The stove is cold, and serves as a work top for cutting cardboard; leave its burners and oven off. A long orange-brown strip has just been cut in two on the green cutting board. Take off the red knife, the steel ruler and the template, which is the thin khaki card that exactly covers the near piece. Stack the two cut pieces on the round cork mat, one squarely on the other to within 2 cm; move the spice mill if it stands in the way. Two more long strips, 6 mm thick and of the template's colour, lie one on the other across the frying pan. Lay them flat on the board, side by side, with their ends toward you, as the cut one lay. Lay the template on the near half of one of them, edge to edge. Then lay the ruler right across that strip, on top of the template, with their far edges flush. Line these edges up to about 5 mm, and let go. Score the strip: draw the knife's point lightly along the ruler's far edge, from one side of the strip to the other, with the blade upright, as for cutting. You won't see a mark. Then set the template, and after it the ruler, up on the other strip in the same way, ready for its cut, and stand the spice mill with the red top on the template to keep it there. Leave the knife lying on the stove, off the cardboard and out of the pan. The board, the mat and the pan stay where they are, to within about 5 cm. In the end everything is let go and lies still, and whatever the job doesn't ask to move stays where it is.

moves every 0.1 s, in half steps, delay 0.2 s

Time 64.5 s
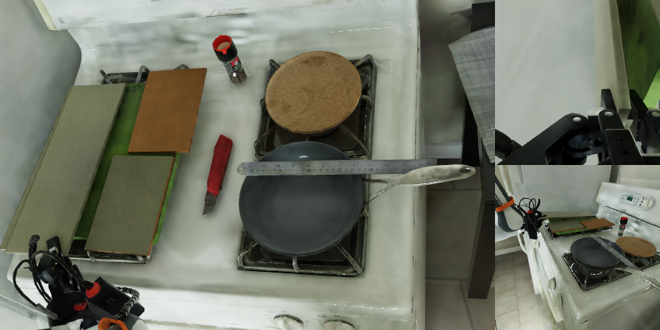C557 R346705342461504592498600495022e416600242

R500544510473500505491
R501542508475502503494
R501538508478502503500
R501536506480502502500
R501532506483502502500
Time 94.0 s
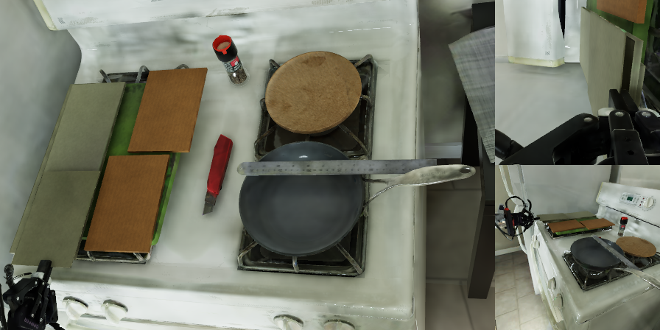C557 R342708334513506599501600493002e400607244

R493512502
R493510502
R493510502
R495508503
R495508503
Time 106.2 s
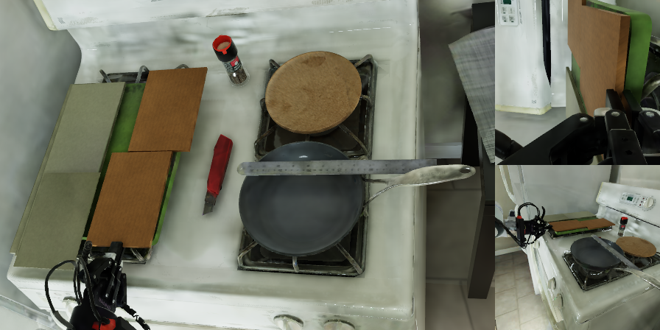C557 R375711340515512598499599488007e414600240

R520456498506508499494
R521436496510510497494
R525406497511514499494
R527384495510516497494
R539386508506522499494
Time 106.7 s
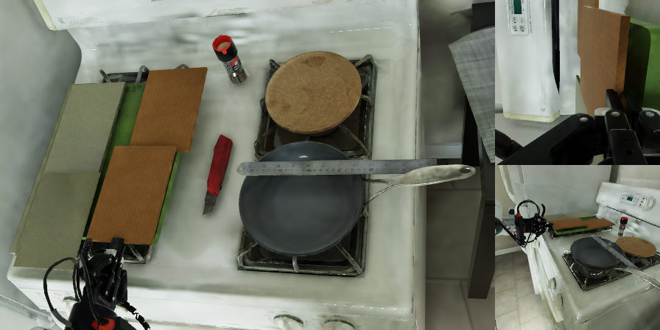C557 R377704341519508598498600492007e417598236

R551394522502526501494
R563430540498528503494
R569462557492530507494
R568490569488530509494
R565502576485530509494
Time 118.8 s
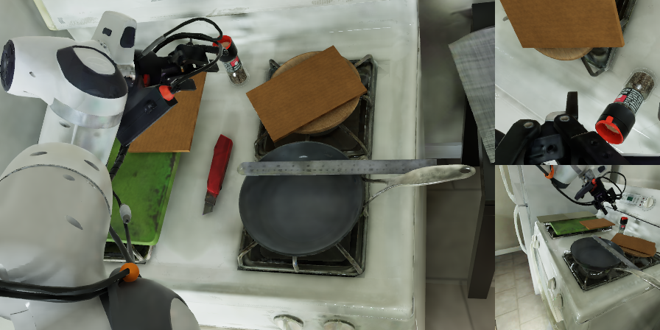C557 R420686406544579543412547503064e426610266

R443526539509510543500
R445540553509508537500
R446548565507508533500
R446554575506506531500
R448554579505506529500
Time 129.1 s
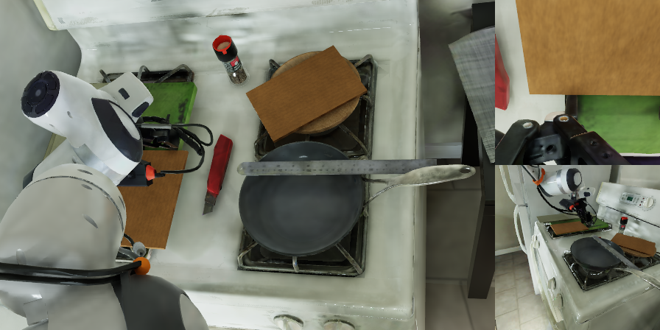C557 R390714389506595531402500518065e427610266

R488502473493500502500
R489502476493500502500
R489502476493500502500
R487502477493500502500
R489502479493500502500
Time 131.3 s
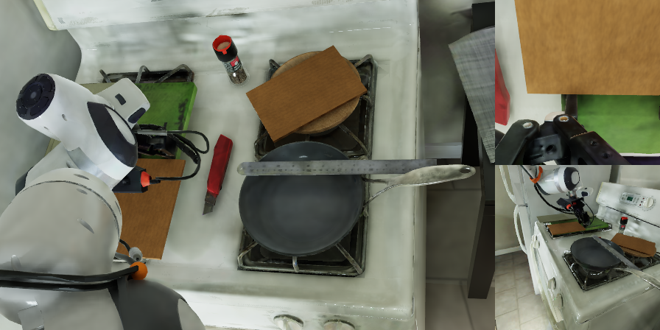C557 R389714385506596527402500519065e427608264

R494418508504496495500
R490420500508490486494
R487430490510484477494
R490448484514478466489
R490462480517476460494
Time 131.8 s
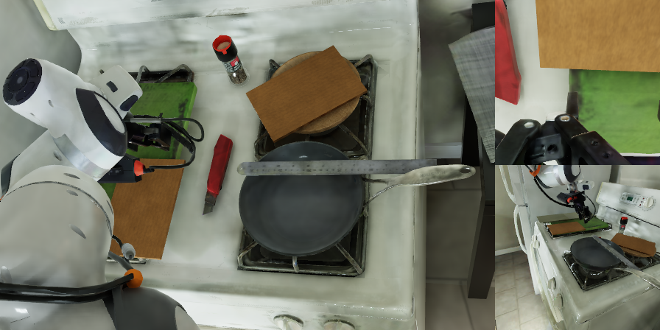C557 R389704385509596528401505515058e427607261

R493470477518476455489
R496472476520476455494
R499470479520476455489
R500468477522476456495
R500466477522478456490
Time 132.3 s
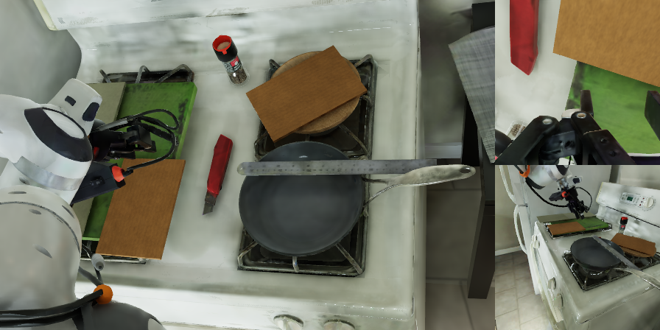C557 R387702380528588537405531498045e424604257

R497466478523476457494
R496466476523476457491
R495466478523474457495
R495466478522474459500
R493466477522474459500
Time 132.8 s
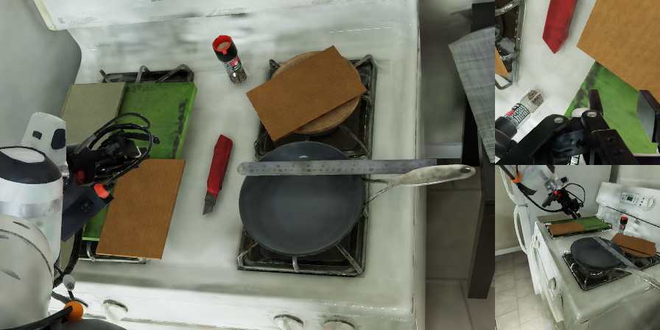C557 R388699375545574550420558487031e421603252

R491468475522472459500
R488470473524472460500
R483478456521468463500
R477486441520464468500
R474494426519462472500
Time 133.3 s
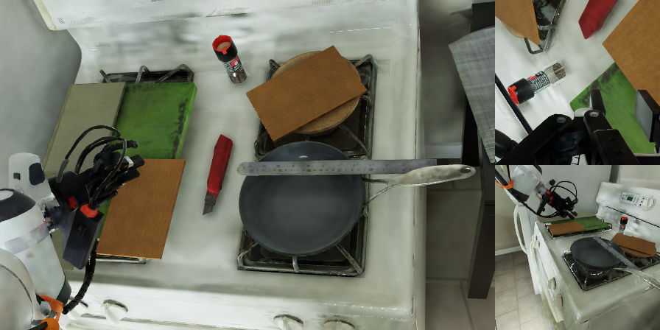C557 R388698369554555564443580480031e420601248

R473498415519460476500
R475496425515466484500
R475498419514466486500
R473500418515464484500
R473500428514466488500
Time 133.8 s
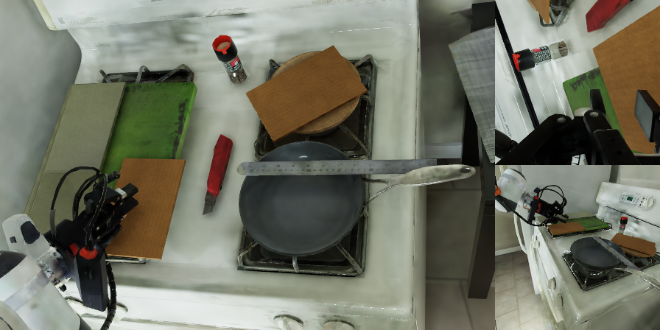C557 R385701356547542578463589474031e420598240

R471504421513464487500
R470504418514462486500
R471502426514466488500
R470502428513468490500
R470502435512470491500
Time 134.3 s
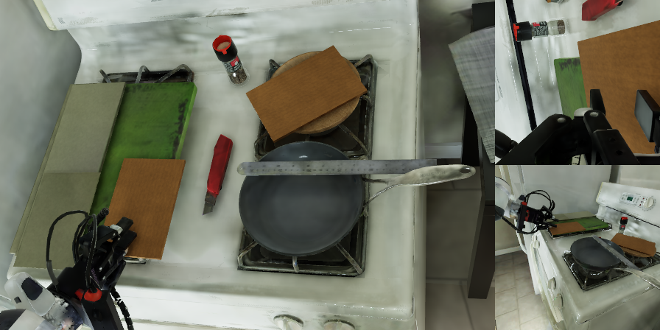C557 R383705342536533587481594473031e422596233

R471502444513472493500
R472502452511474496500
R473506463512478497500
R474506475514480498500
R474508482516482500500
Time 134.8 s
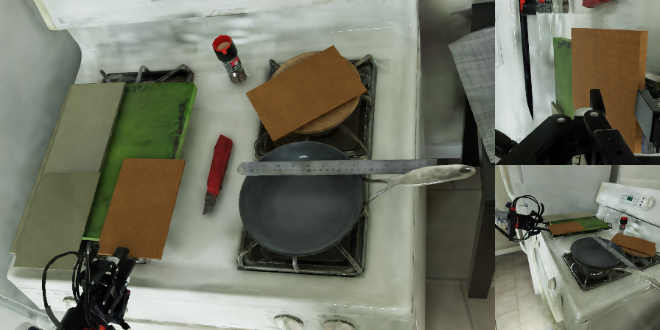C557 R381707332527526593494597475031e422595229

R472514483514484501500
R470516486513486503500
R469520494513488503500
R470522502515488504500
R471522505513490506500
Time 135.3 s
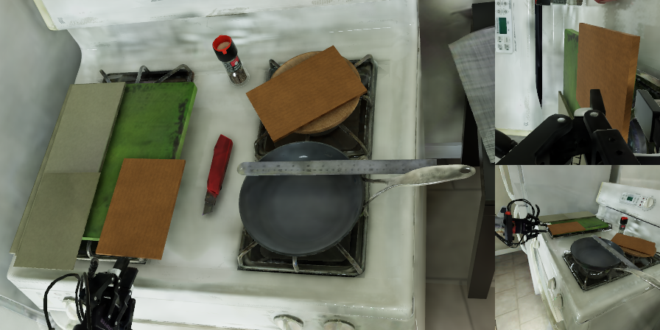C557 R382708329524517596500598483031e420596231

R471520505509490507500
R468516502504492508500
R465510503503492510500
R465504503503492510500
R466504501503492510500
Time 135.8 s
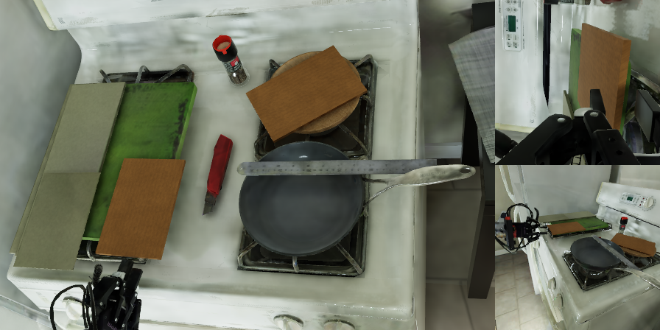C557 R382710329523512597502599487031e417598235

R472506501501492508500
R482506501501496506500
R492506501
R499504502
hold
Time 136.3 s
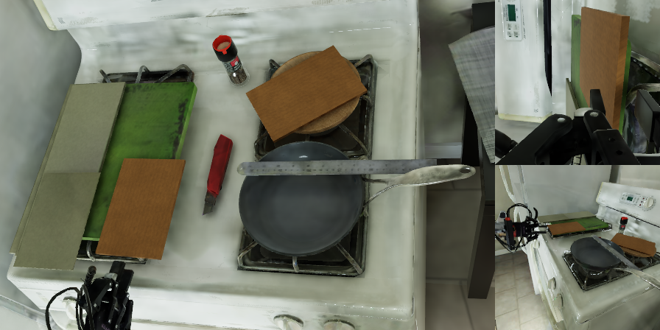C557 R378711329519512597498599488031e416598236

hold
R503498502
R503496502
R503498502
R503498502
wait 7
R502498501
R502498504
R503498510
R503498515
R504500521
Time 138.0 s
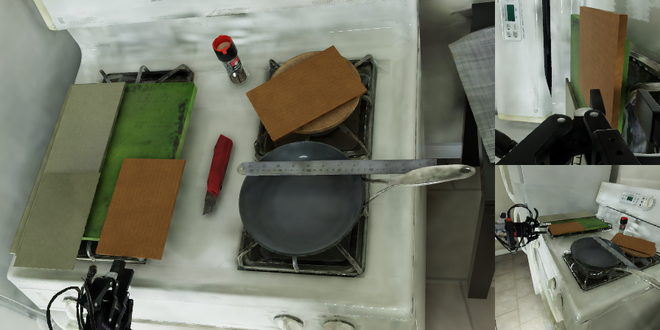C557 R378711330519511598498599489031e416598236

R504502524
R506506525
R504510524
R501514518
R499516517493498499500
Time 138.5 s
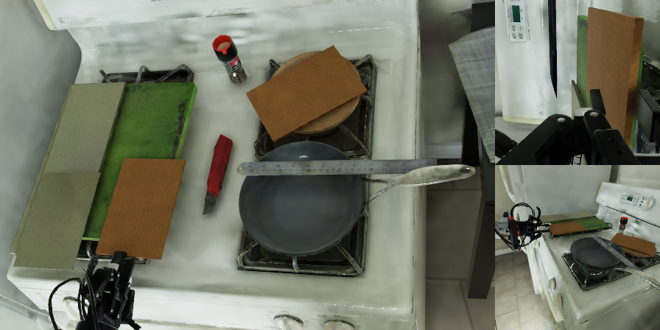C557 R379709334519509598498600491031e416598237

R498518519493498499500
R499516517493498499500
R499516514493500499500
R499516512493500499500
R497516508493500499500
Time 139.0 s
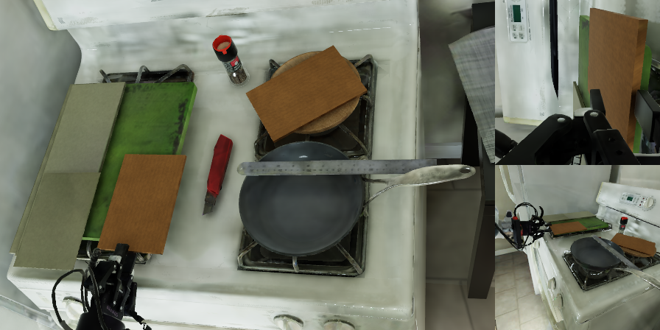C557 R380709337519510598498600491031e417598238

R496516505493500499500
R495516503494500498500
R495516503494500498500
R495516503494500498500
R498514503
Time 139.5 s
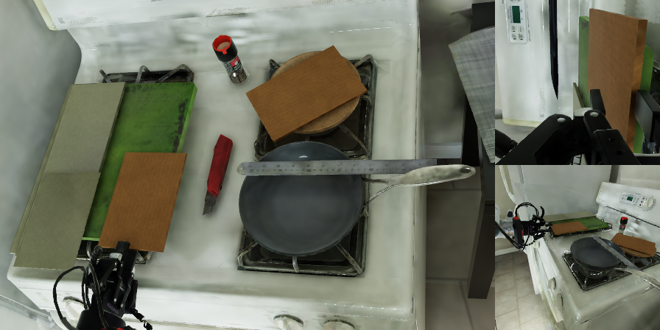C557 R380709338519510598498600490031e416599239

R499510502
R499506502
hold
hold
hold
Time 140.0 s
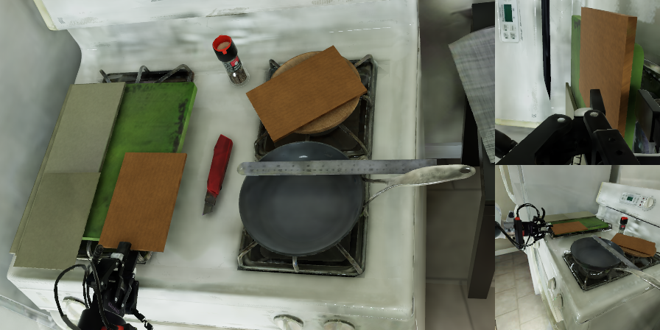C557 R380711338519512597499599488031e416599240

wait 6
R501498498500500500469
R501498498500500500469
R501498498500500500472
R501498498500500500481
R501498498500500500491
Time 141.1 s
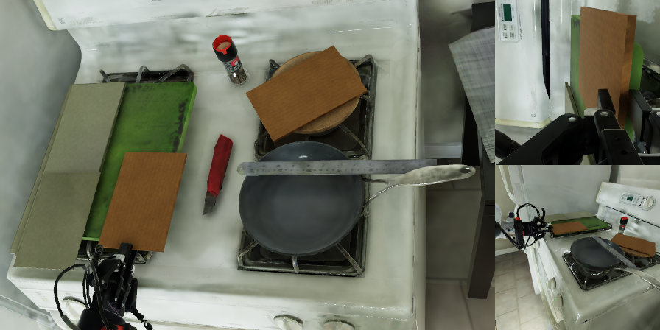C557 R380711338519512597499599488010e416599240

R501498498500500500495
R501498498500500500495
R501498498500500500495
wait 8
R501498498500500500514
R501498498500500500511
R501500498500500500510
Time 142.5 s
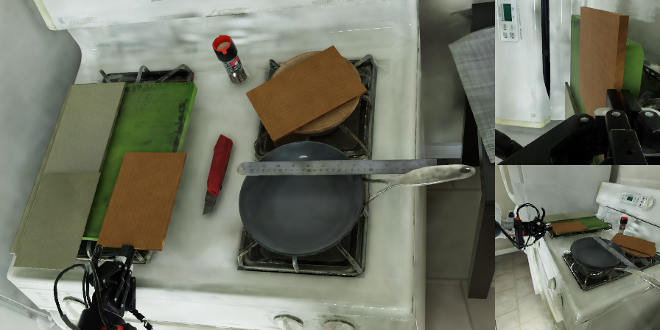C557 R380711338519512597499599488006e416599240

hold
hold
hold
hold
hold
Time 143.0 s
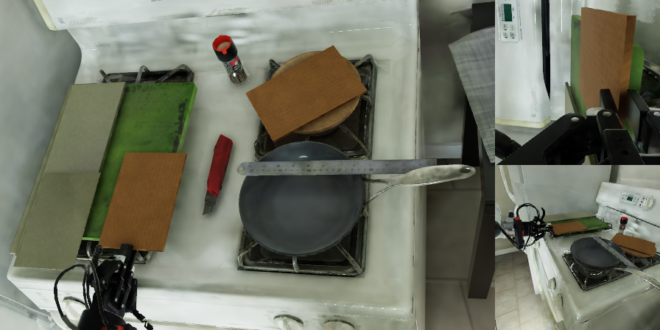C557 R380711338519512597499599488016e416599240

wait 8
R499500502
R500500503502500501500
R501502506506498499500
R501502508508498499500
R501504511511498499500
R503504512514498498500
R501506511513498500500
R500506510512498501500
R497504510509498502500
R497502510509498502500
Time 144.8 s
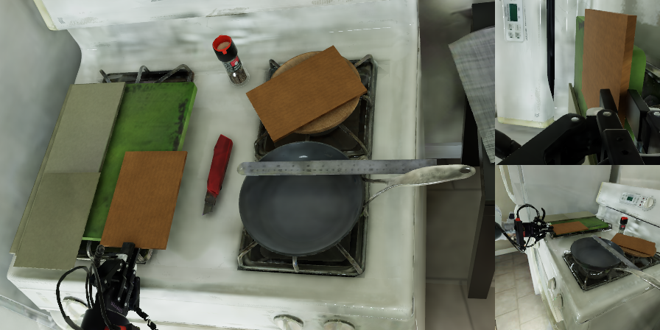C557 R381712339519509598501600491016e415600241

R495500509509498502500
R495500509508498503500
R497504508
R498504506
R499502504
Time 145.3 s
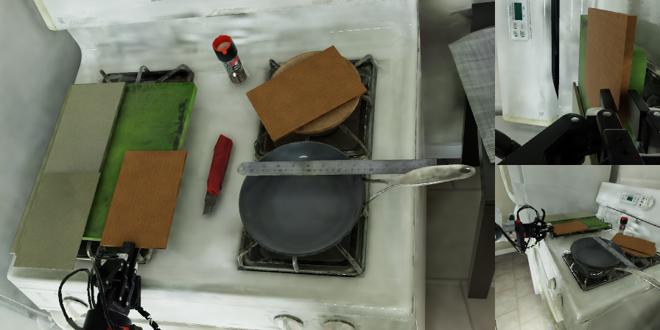C557 R380712339518506598500600494016e414601243

hold
hold
hold
hold
hold
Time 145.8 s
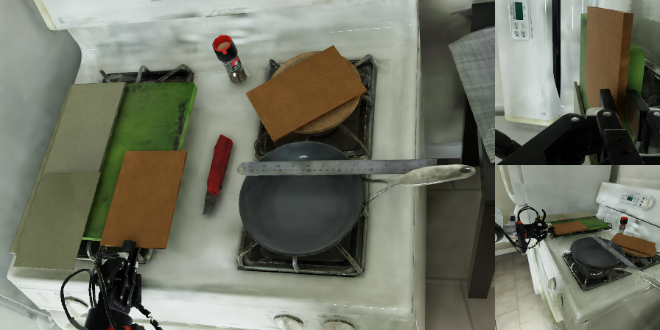C557 R380712340518505598499600495016e413601244

hold
hold
hold
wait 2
R501498498500500500484
R501498498500500500484
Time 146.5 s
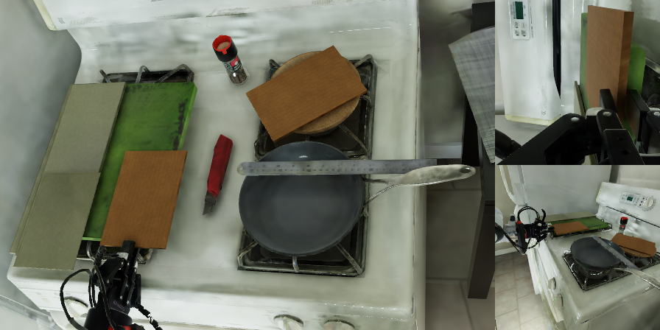C557 R380712340518505598499600495016e413601244

R501498498500500500487
R501498498500500500494
R501498498500500500494
R501498498500500500494
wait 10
R500492500
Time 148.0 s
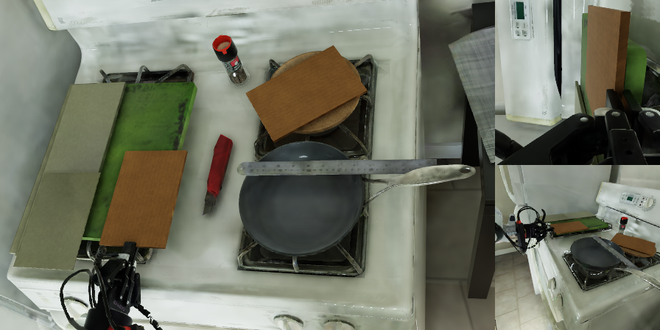C557 R380712340517505598499600495007e414601243

R503484500498502499494
R507460498497504500494
R512440497496506499494
R519410495497510498494
R525384494498514496494
R541384512497522498494
R555394528497528498494
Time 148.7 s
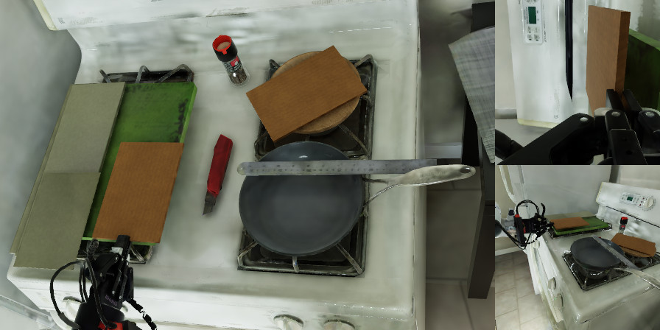C557 R381700340521504598498600496007e419598236

R564430548493530499494
R568464566490532500494
R566490580489534501494
R546506564489526501494
R541514568489526501494
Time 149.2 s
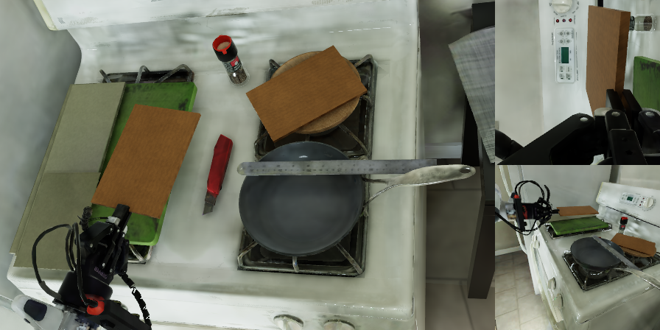C557 R394684348539504592496600498007e426595228

R541518573486526502494
R550518582486530502494
R540518572487526500494
R542518576488526503494
R545520579488528503494
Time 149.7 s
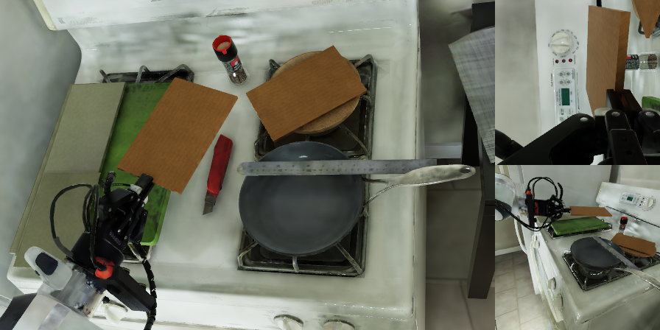C557 R403683357551507585493600496007e425596234

R551518586488532503494
R540518572489526501494
R542518576487526500494
R545518579486528502494
R554516586488532503494
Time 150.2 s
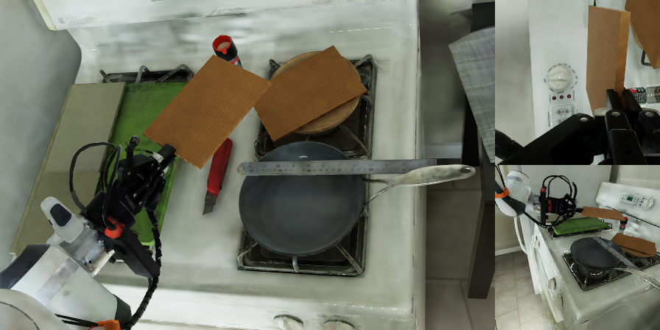C557 R412683368563511577490599494007e423598242

R543516572489526501494
R546516574489528501494
R547518576489530501494
R554514583489534501494
R544516570490528500494
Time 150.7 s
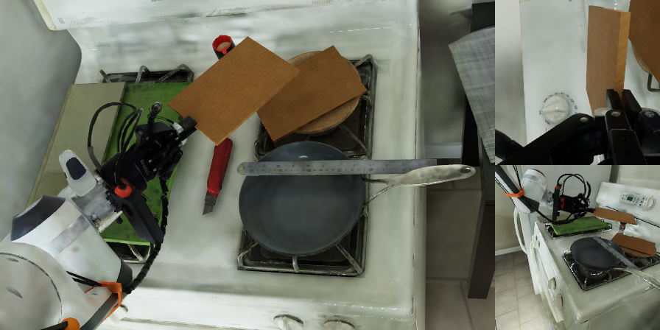C557 R422682381575517564485599492007e421603252

R548524571488528503494
R549530567485530506494
R552530564485530506494
R538526553488524506494
R533534542487520507494
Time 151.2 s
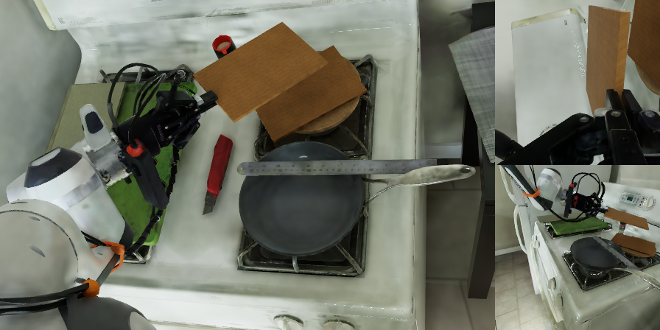C557 R430682390582522553480598491007e420608261

R526540531487518510494
R526540525486518512494
R524538524486516512494
R521536522487512510494
R517534521487510507494
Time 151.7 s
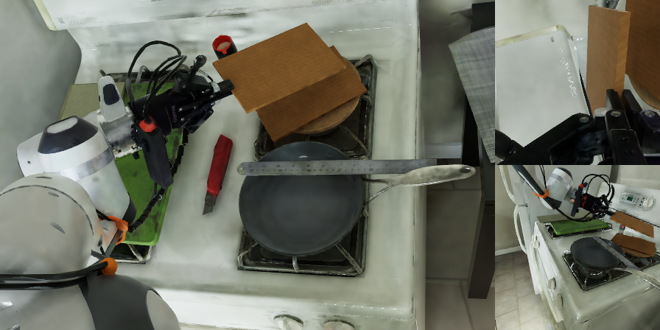C557 R436686395585529543472596489007e421612267

R514534518488508509494
R514536518488508509494
R514536518488508509494
R512536517488506509494
R508532516489504507494
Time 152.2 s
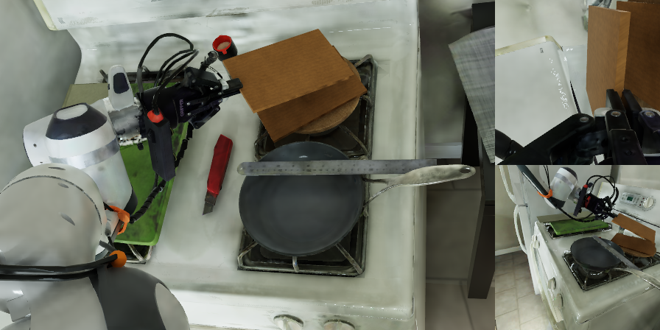C557 R438688396586533539469594488007e421614269

R504528514491502505494
R502526514491502505494
R500526513491502505494
R500522513493502505494
R500516510
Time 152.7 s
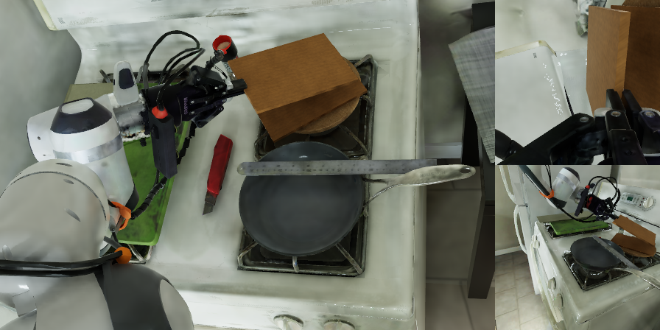C557 R439690397586536536467593486007e421615271

R498510506
R499502502
hold
R500496497
R501496496
